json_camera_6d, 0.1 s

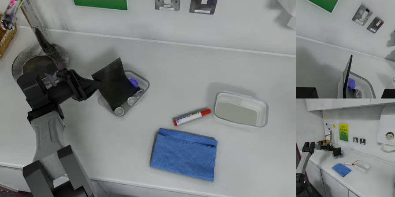R -169 -46 793, 68 -56 47, 65 18 -74, 30. Camera 750, 0 -50 -86
{"arm": {"position": [-0.169, -0.046, 0.793], "rotation": [-0.331, -0.809, -0.486, 0.650, 0.177, -0.739], "gripper": 0.030}}

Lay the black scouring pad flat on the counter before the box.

{"arm": {"position": [-0.160, -0.040, 0.806], "rotation": [-0.346, -0.825, -0.447, 0.639, 0.142, -0.756], "gripper": 0.030}}
